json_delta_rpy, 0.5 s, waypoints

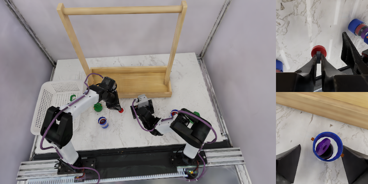R 315 -65 39, 88 20 -42, 25 -97 5, 78. L 305 67 78, 18 -35 -92, 5 -93 37, 7. Camera -105 -36 965, 50 -2 -87, -6 -100 -1

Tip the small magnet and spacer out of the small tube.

{"right": {"position": {"x": 1.9, "y": -15.0, "z": -6.4}, "rotation": {"roll": 4.3, "pitch": -11.5, "yaw": -25.8}, "grip": 0.76}, "left": {"position": {"x": -0.1, "y": 0.1, "z": 0.0}, "rotation": {"roll": -0.1, "pitch": 0.0, "yaw": -0.1}, "grip": 0.00}}
